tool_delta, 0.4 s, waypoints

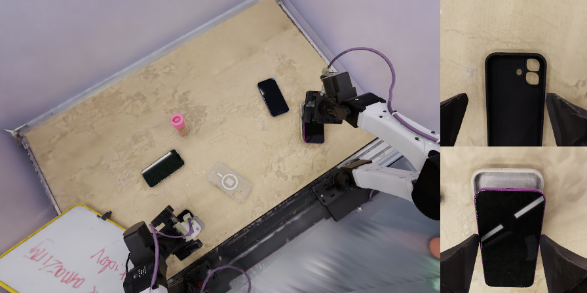R 333 800 266, -1 93 36, 100 3 -4, 71. L -128 796 -99, 39 80 45, 67 9 -74, 90. Camera 837, 0 98 20, 100 0 0

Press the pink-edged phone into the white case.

R509497500501503500486
